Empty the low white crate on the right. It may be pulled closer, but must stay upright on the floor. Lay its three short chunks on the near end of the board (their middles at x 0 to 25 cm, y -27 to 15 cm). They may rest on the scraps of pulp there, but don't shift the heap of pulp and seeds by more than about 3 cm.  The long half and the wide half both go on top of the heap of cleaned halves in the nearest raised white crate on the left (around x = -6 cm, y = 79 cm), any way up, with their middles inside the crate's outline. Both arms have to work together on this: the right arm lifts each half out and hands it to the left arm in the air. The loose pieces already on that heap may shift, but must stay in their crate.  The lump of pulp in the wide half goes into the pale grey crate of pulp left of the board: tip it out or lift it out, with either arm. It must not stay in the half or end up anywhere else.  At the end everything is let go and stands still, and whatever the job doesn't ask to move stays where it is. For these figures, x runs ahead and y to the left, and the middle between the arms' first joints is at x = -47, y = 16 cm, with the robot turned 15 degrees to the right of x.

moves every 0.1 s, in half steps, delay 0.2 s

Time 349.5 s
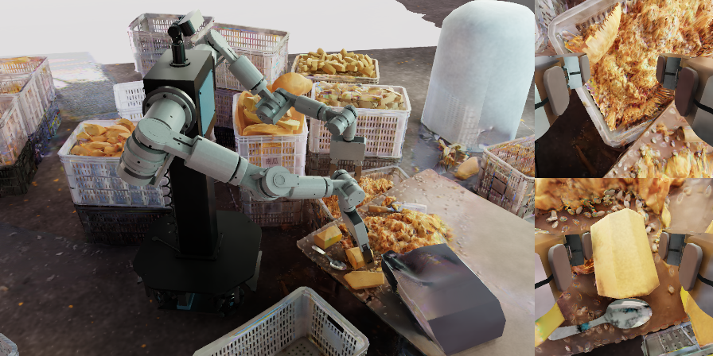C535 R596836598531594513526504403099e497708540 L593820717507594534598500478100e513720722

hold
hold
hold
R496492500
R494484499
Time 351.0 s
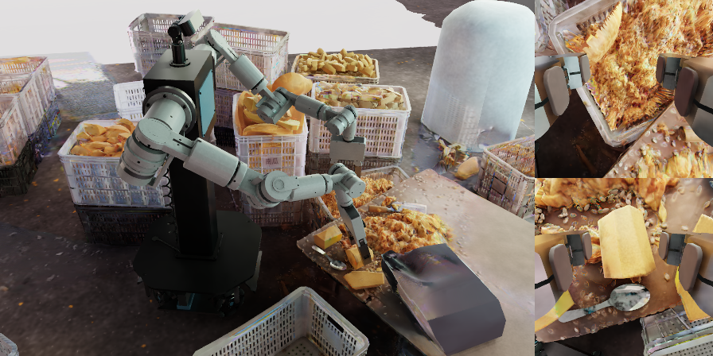C535 R592828598530595513526505403101e497710532 L593820718507594534598500478102e514719723

R498490498
R498490498
R498490496
R498492498
R498494498
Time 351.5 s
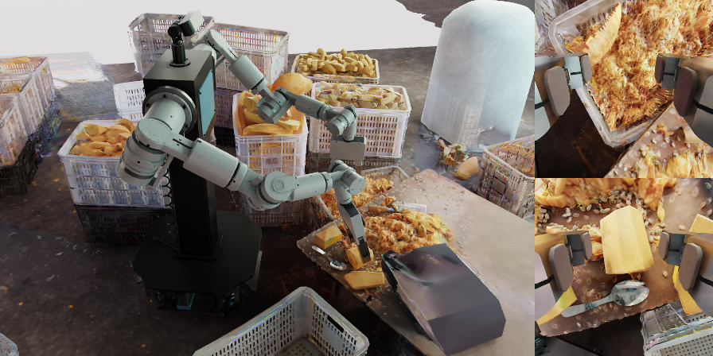C535 R591825597530595513526505403101e497709530 L593820718507594534598500478102e514719723

R498494498
R500494498 Le505494510
R500494498 Le505494510
R500494500
R500496500
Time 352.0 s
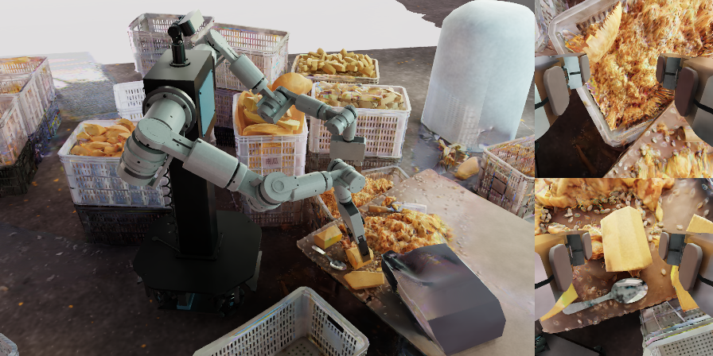C535 R591824597530595513526505403101e497709529 L593820717507594534598500478100e515719724

R498496498
R498496498
R500494500
R500494500
R498496498
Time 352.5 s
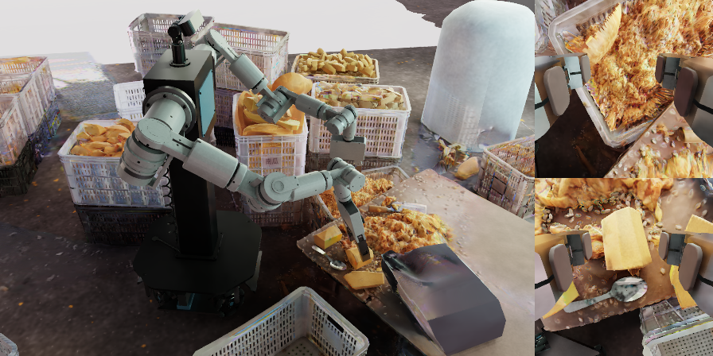C535 R591823597530595513526505403101e497709528 L593820718507594534598500478102e515719724

R498496498
R500496498
R500496500
R498496500
Le505494508
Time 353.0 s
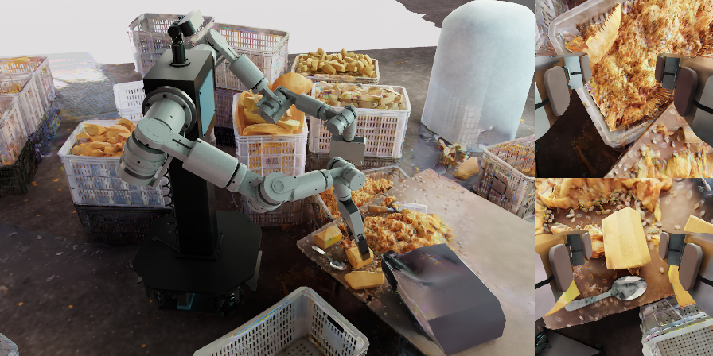C535 R590822597530595513526505403101e497709527 L593820718507594534598500478100e515718724

Le505494508
hold
hold
hold
hold
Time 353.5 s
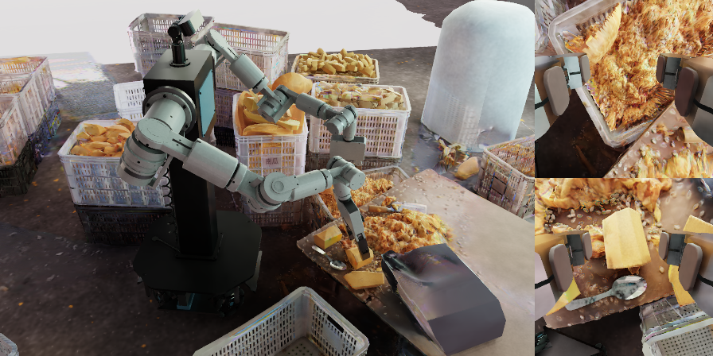C535 R590821597530595513526505403101e497709527 L593820718507594534598500478100e515718725

hold
hold
hold
hold
hold
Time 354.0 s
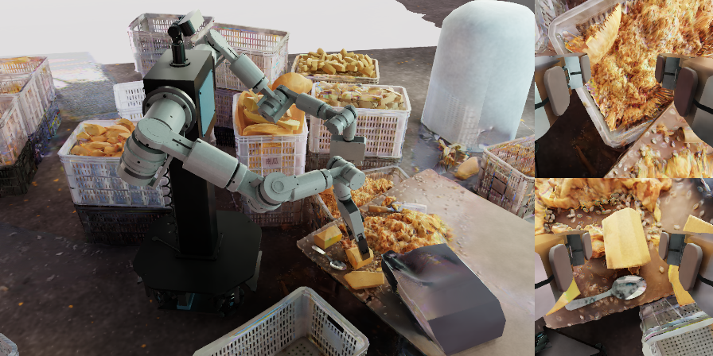C535 R590821597530595513526505403101e497709527 L593820718507594534598500478102e515718725

hold
hold
hold
hold
hold
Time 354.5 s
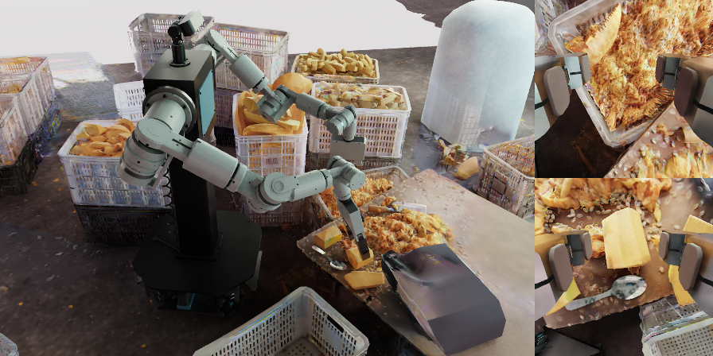C535 R590821597530595513526505403101e497709527 L593820718507594534598500478100e515718725

hold
hold
hold
hold
hold
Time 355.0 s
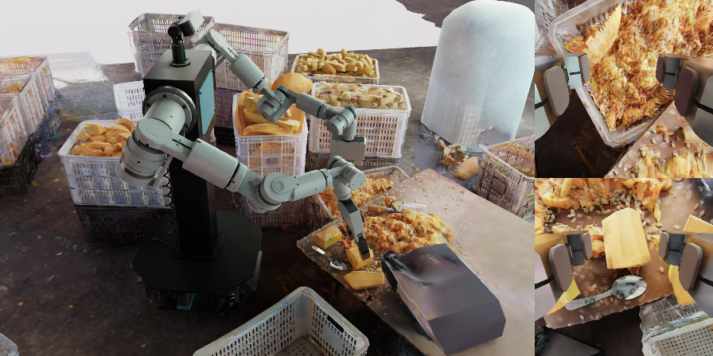C535 R590821597530595513526505403101e497709527 L593820718507594534598500478102e515718725

hold
hold
hold
hold
hold
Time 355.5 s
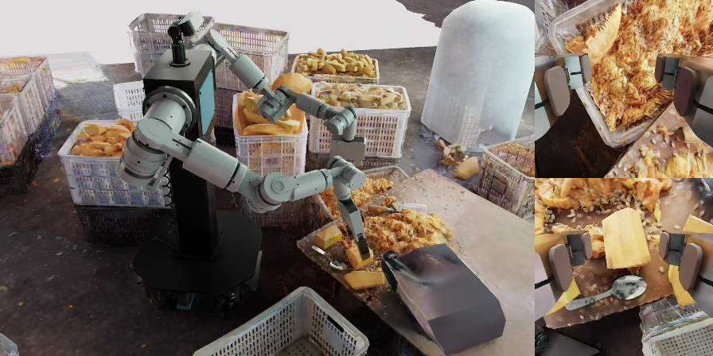C535 R590821597530595513526505403101e497709527 L593820718507594534598500478102e515718725

hold
hold
hold
hold
hold
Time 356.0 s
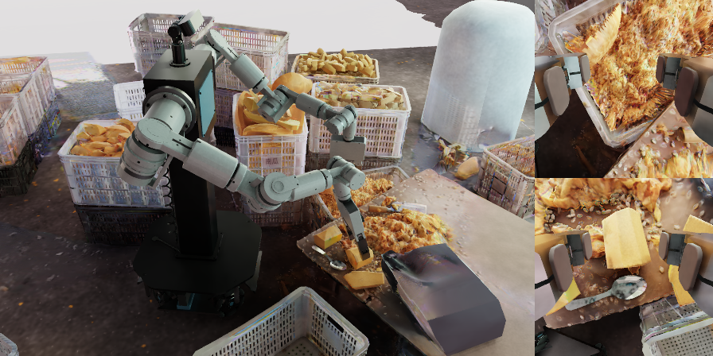C535 R590821597530595513526505403101e497709527 L593820718507594534598500478100e515718725

hold
hold
hold
hold
hold
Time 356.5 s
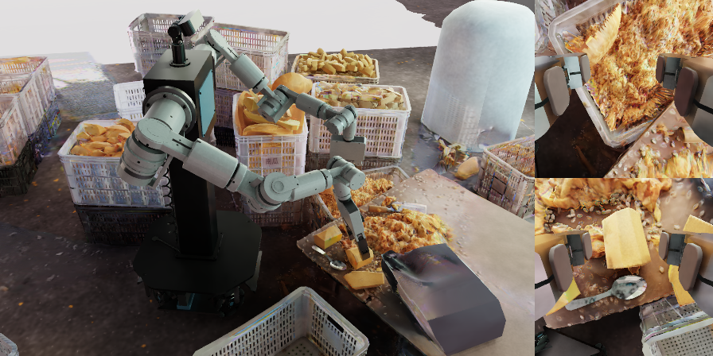C535 R590821597530595513526505403101e497709527 L593820718507594534598500478102e515718725

hold
hold
hold
hold
hold
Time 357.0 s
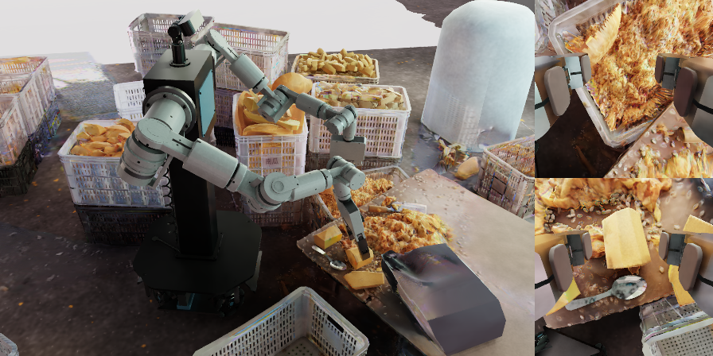C535 R590821597530595513526505403101e497709527 L593820718507594534598500478102e515718725

hold
hold
hold
hold
hold
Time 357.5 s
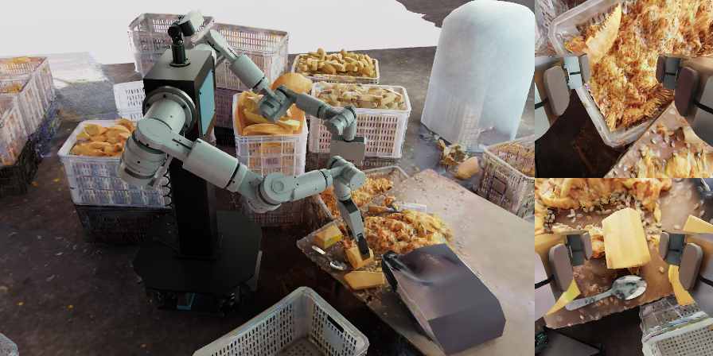C535 R590821597530595513526505403101e497709527 L593820718507594534598500478099e515718725

hold
hold
hold
hold
hold
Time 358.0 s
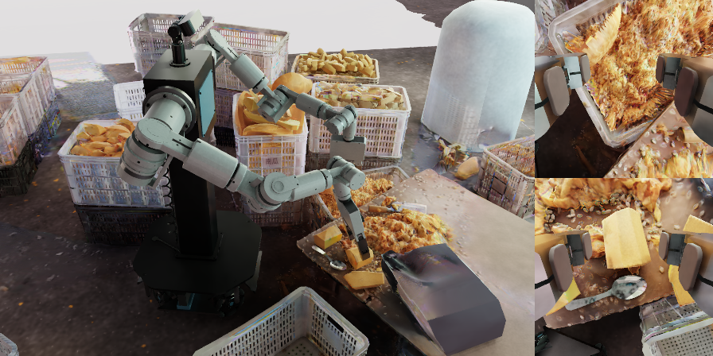C535 R590821597530595513526505403101e497709527 L593820718507594534598500478102e515718725

hold
hold
hold
hold
hold
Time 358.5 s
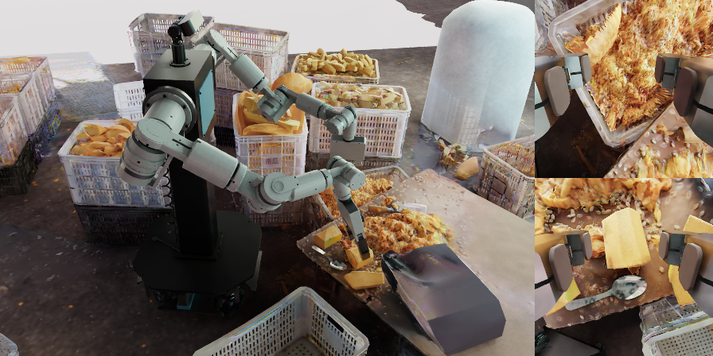C535 R590821597530595513526505403101e497709527 L593820718507594534598500478102e515718725

hold
hold
hold
hold
hold
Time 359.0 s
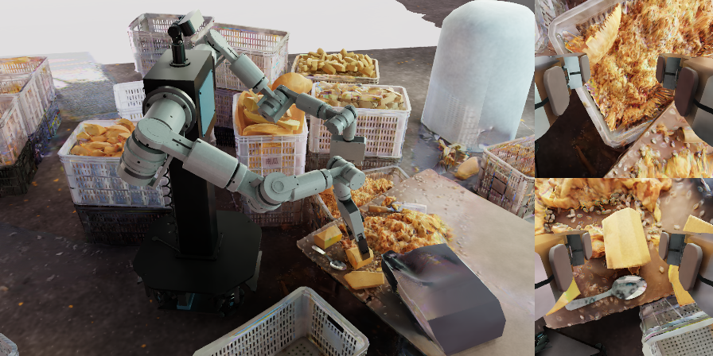C535 R590821597530595513526505403101e497709527 L593820718507594534598500478099e515718725

hold
hold
hold
hold
hold
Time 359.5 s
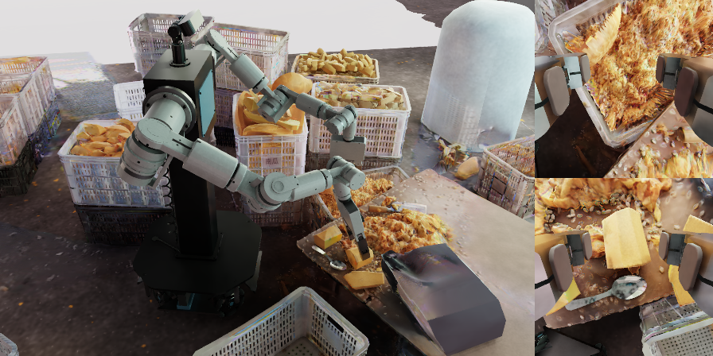C535 R590821597530595513526505403101e497709527 L593820718507594534598500478102e515718725

hold
hold
hold
hold
hold
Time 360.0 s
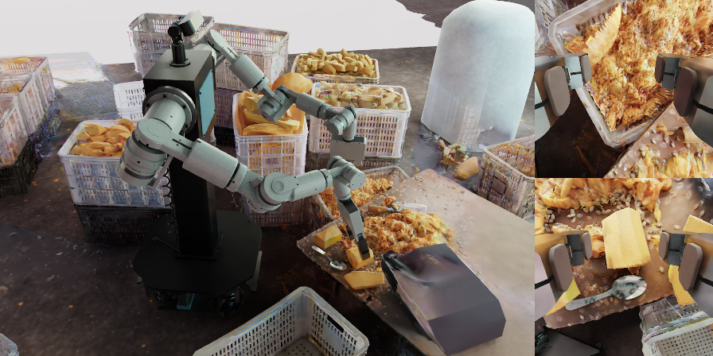C535 R590821597530595513526505403101e497709527 L593820718507594534598500478102e515718725

hold
hold
hold
hold
hold
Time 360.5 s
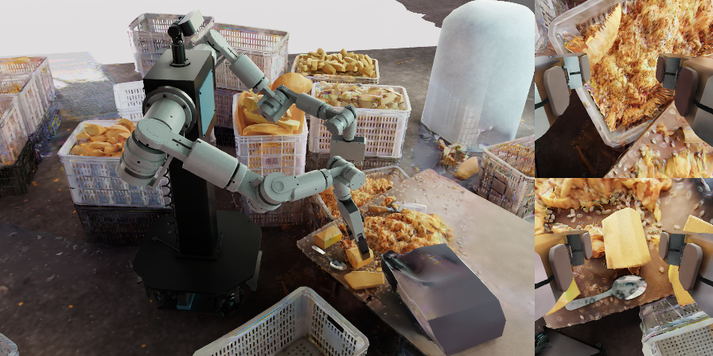C535 R590821597530595513526505403101e497709527 L593820718507594534598500478099e515718725

hold
hold
hold
hold
hold
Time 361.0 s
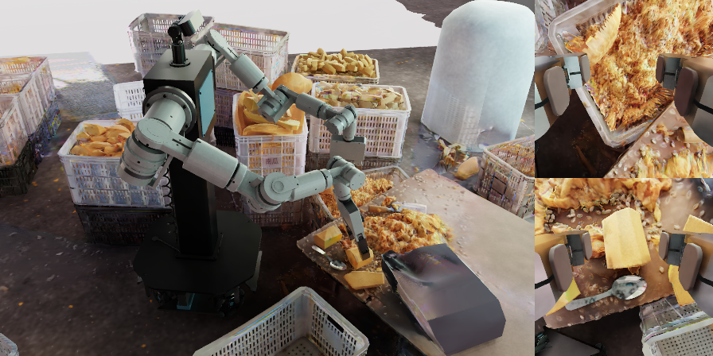C535 R590821597530595513526505403101e497709527 L593820718507594534598500478102e515718725

hold
hold
hold
hold
hold
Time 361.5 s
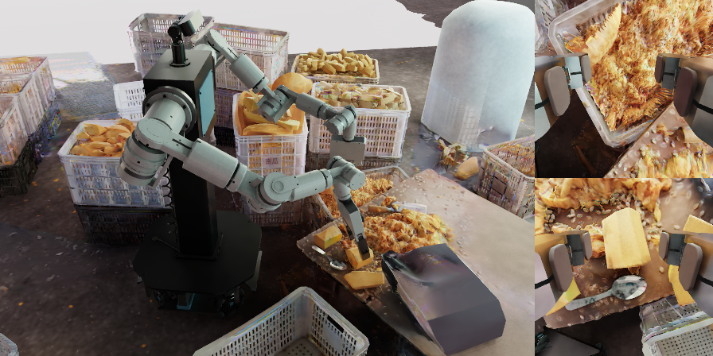C535 R590821597530595513526505403101e497709527 L593820718507594534598500478102e515718725

hold
hold
hold
hold
hold
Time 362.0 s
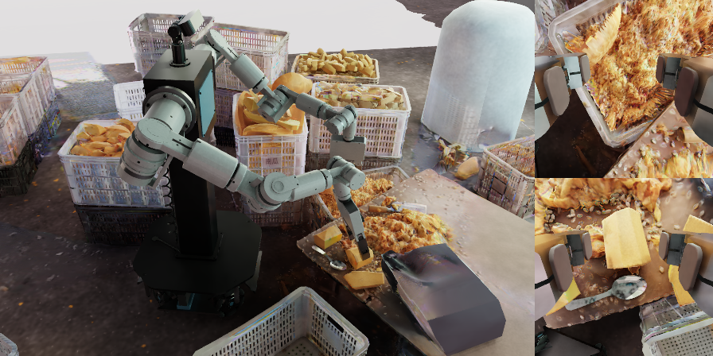C535 R590821597530595513526505403101e497709527 L593820718507594534598500478100e515718725

hold
hold
hold
hold
hold
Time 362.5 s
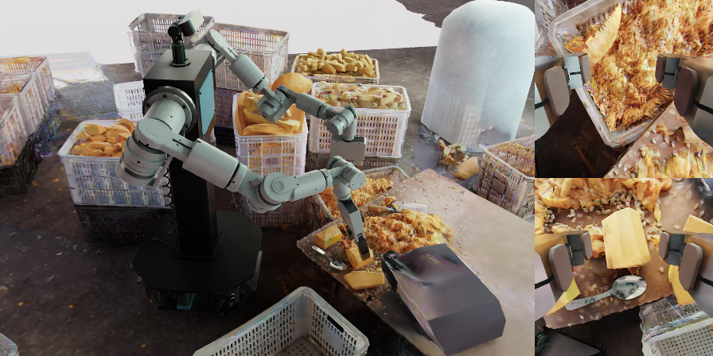C535 R590821597530595513526505403101e497709527 L593820718507594534598500478102e515718725

hold
hold
hold
hold
hold
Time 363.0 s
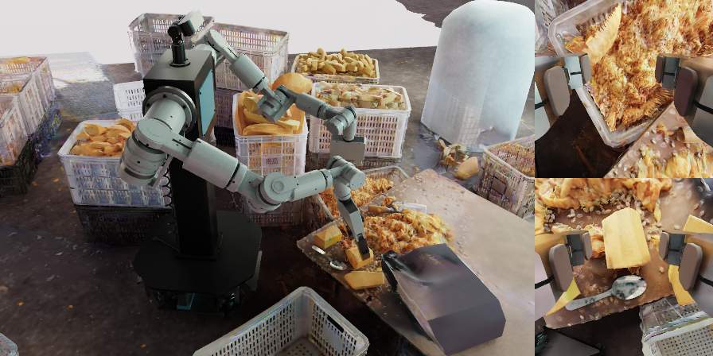C535 R590821597530595513526505403101e497709527 L593820718507594534598500478100e515718725

hold
hold
hold
hold
hold
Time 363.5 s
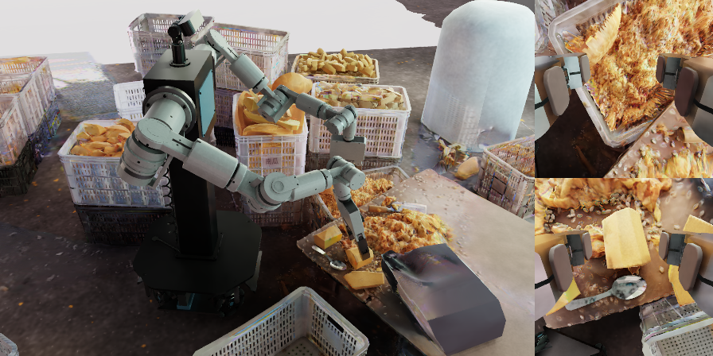C535 R590821597530595513526505403101e497709527 L593820718507594534598500478100e515718725

hold
hold
hold
hold
hold
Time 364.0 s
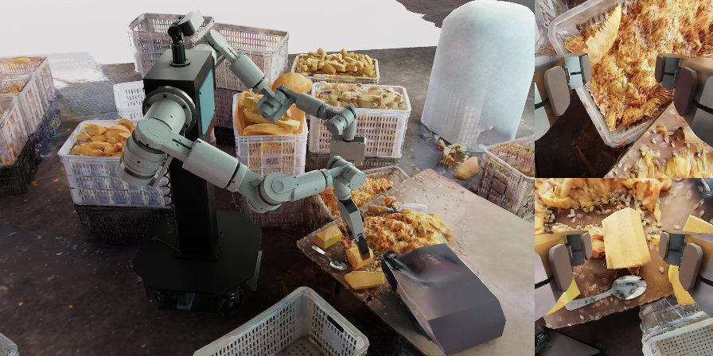C535 R590821597530595513526505403101e497709527 L593820718507594534598500478102e515718725

hold
hold
hold
hold
hold
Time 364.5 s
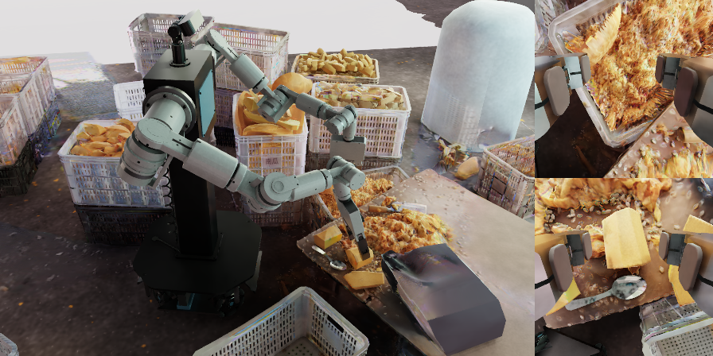C535 R590821597530595513526505403101e497709527 L593820718507594534598500478100e515718725

hold
hold
hold
hold
hold
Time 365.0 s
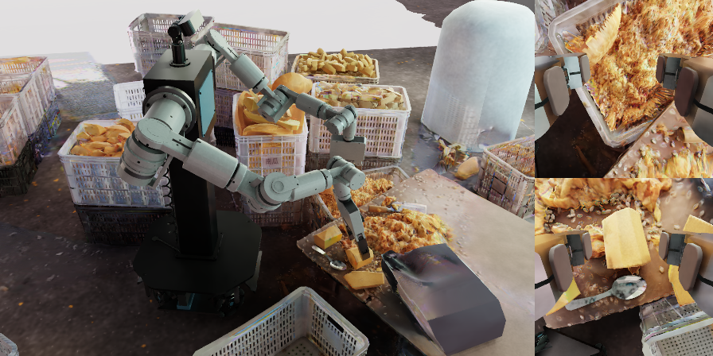C535 R590821597530595513526505403101e497709527 L593820718507594534598500478102e515718725

hold
hold
hold
hold
hold
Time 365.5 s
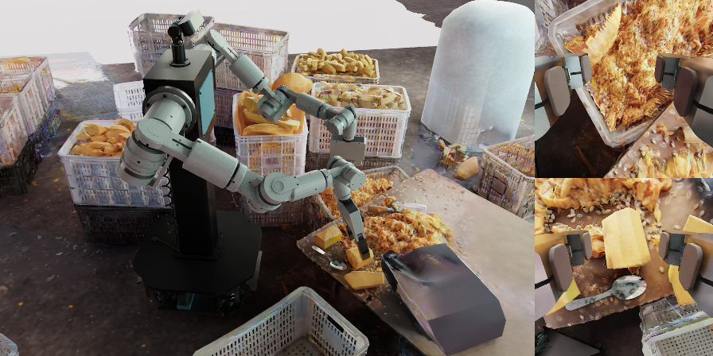C535 R590821597530595513526505403101e497709527 L593820718507594534598500478102e515718725

hold
hold
hold
hold
hold
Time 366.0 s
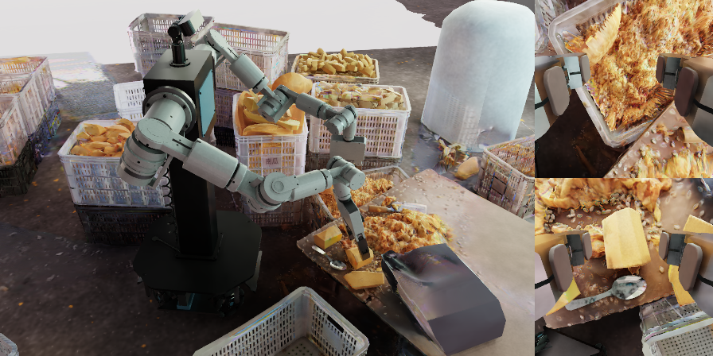C535 R590821597530595513526505403101e497709527 L593820718507594534598500478100e515718725

hold
hold
hold
hold
hold
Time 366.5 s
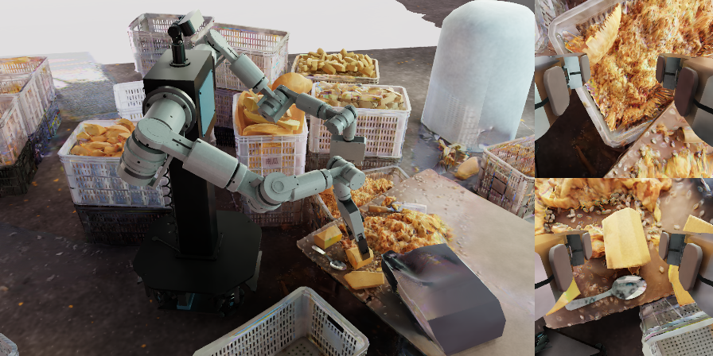C535 R590821597530595513526505403101e497709527 L593820718507594534598500478102e515718725

hold
hold
hold
hold
hold
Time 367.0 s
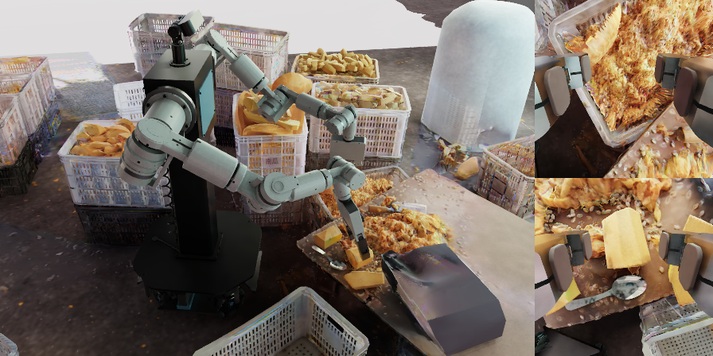C535 R590821597530595513526505403101e497709527 L593820718507594534598500478102e515718725

hold
hold
hold
hold
hold
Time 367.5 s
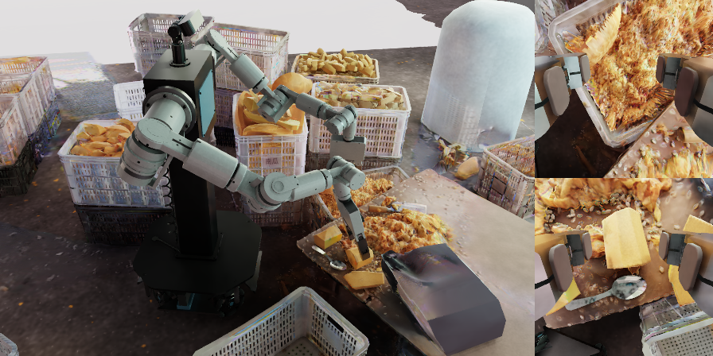C535 R590821597530595513526505403101e497709527 L593820718507594534598500478099e515718725

hold
hold
hold
hold
hold
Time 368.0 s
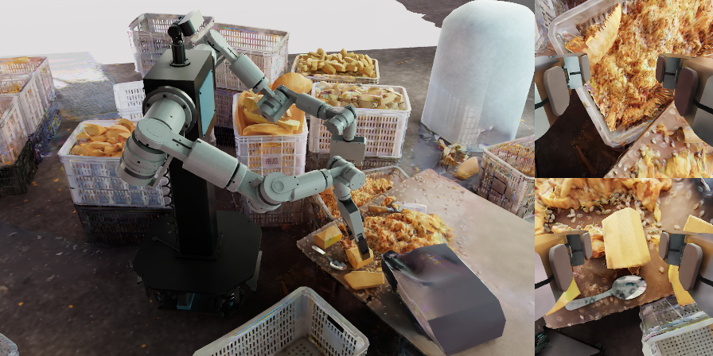C535 R590821597530595513526505403101e497709527 L593820718507594534598500478102e515718725

hold
hold
hold
hold
hold
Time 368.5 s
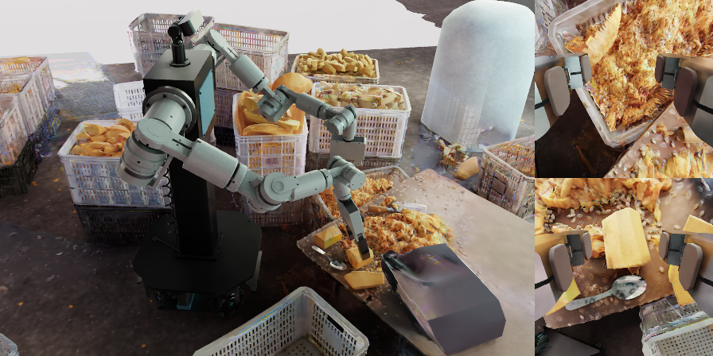C535 R590821597530595513526505403101e497709527 L593820718507594534598500478101e515718725

hold
hold
hold
hold
hold
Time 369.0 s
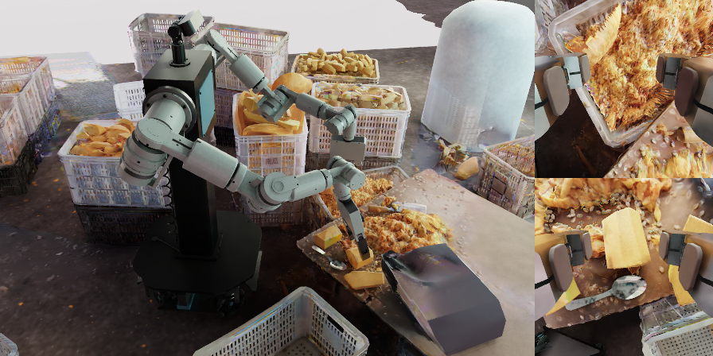C535 R590821597530595513526505403101e497709527 L593820718507594534598500478100e515718725

hold
hold
hold
hold
hold
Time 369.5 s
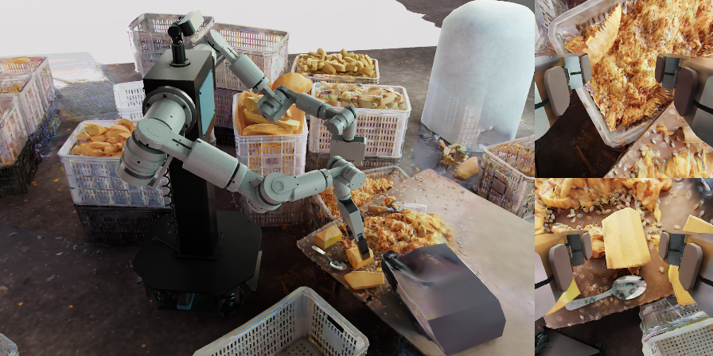C535 R590821597530595513526505403101e497709527 L593820718507594534598500478102e515718725

hold
hold
hold
hold
hold
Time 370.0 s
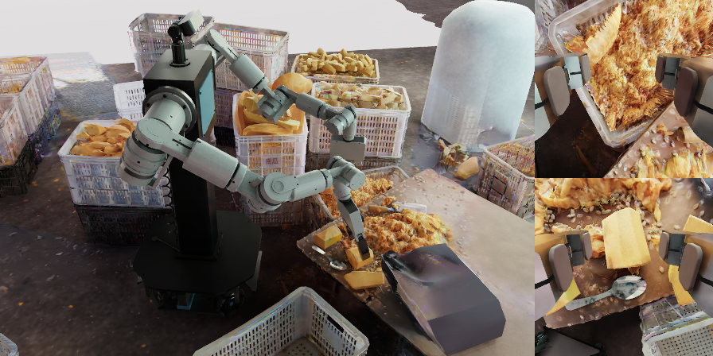C535 R590821597530595513526505403101e497709527 L593820718507594534598500478100e515718725

hold
hold
hold
hold
hold
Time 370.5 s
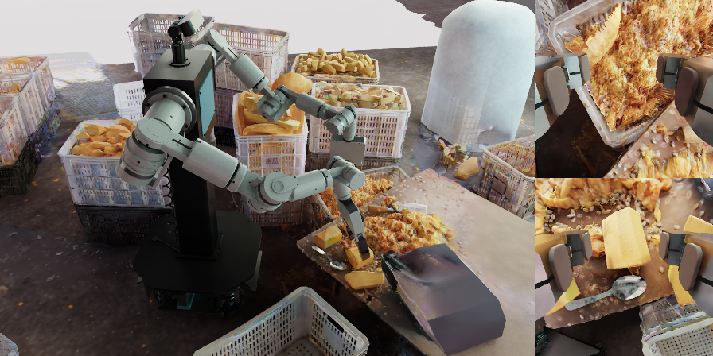C535 R590821597530595513526505403101e497709527 L593820718507594534598500478101e515718725

hold
hold
hold
hold
hold
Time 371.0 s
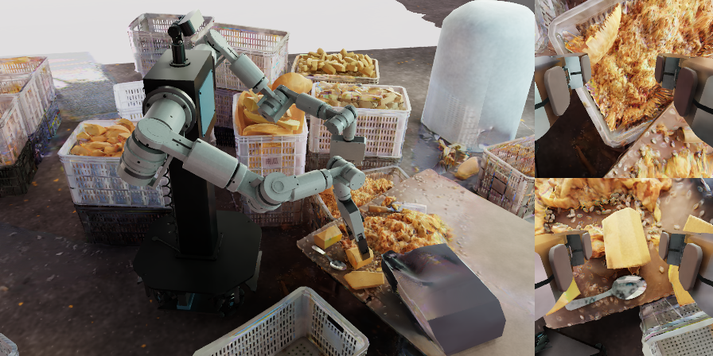C535 R590821597530595513526505403101e497709527 L593820718507594534598500478102e515718725

hold
hold
hold
hold
hold
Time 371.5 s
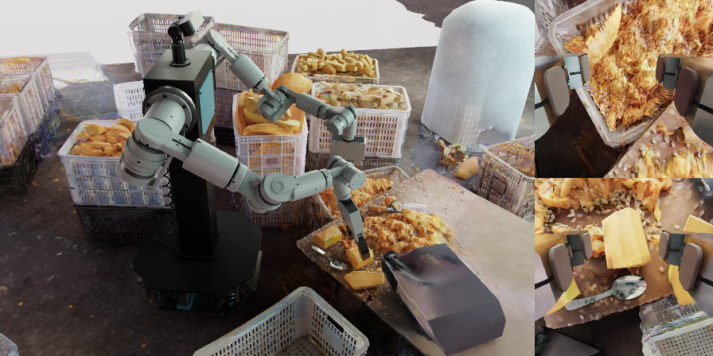C535 R590821597530595513526505403101e497709527 L593820718507594534598500478100e515718725

hold
hold
hold
hold
hold
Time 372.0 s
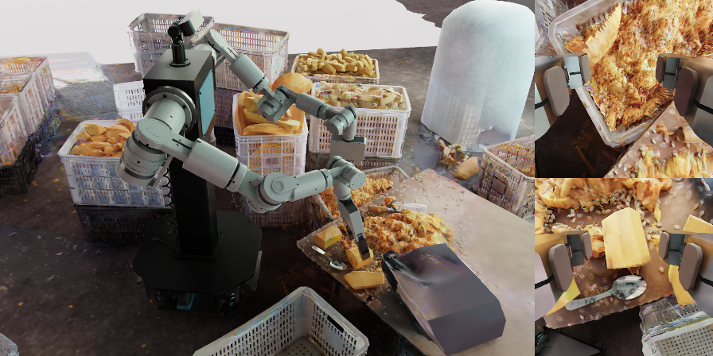C535 R590821597530595513526505403101e497709527 L593820718507594534598500478102e515718725

hold
hold
hold
hold
hold
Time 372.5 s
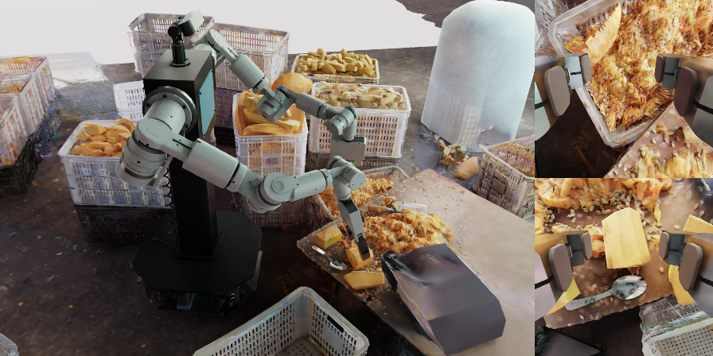C535 R590821597530595513526505403101e497709527 L593820718507594534598500478101e515718725

hold
hold
hold
hold
hold
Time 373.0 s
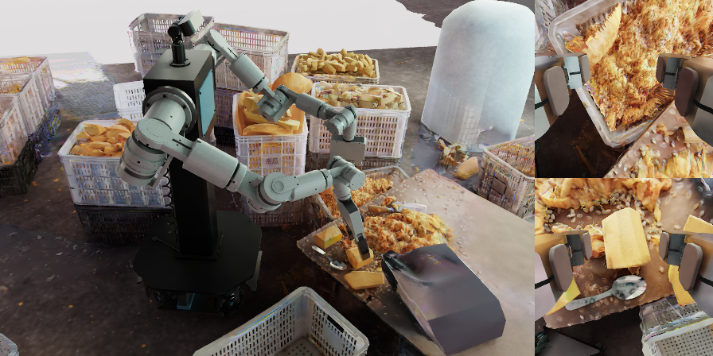C535 R590821597530595513526505403101e497709527 L593820718507594534598500478100e515718725

hold
hold
hold
hold
hold
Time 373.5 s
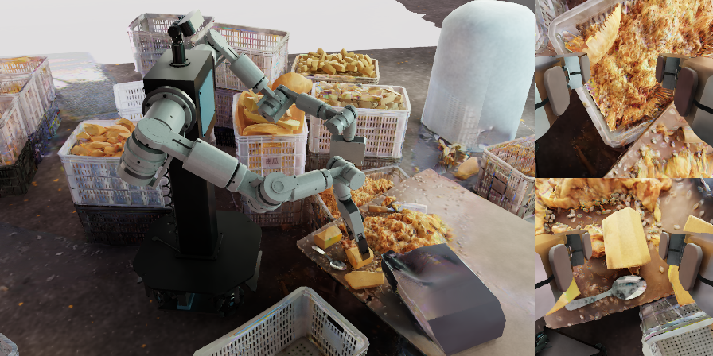C535 R590821597530595513526505403101e497709527 L593820718507594534598500478102e515718725

hold
hold
hold
hold
hold
